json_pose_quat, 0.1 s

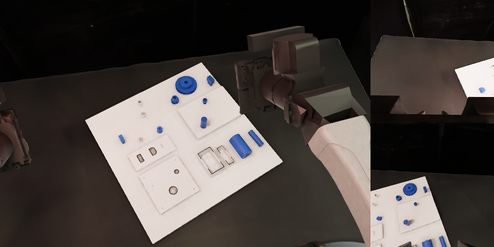R 340 -246 221, 75 -1 -66, -1 -100 0, 72. L 339 246 220, 75 1 -66, 0 -100 -1, 26. Camera -4 -3 809, 47 -12 -87, -25 -97 0
{"right": {"position": [0.340, -0.246, 0.221], "rotation": [0.003, 0.910, -0.002, 0.414], "gripper": 0.072}, "left": {"position": [0.339, 0.246, 0.220], "rotation": [0.005, -0.911, 0.004, -0.412], "gripper": 0.026}}

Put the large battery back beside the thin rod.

{"right": {"position": [0.337, -0.246, 0.216], "rotation": [0.003, 0.914, -0.002, 0.407]}, "left": {"rotation": [0.005, -0.911, 0.004, -0.413]}}
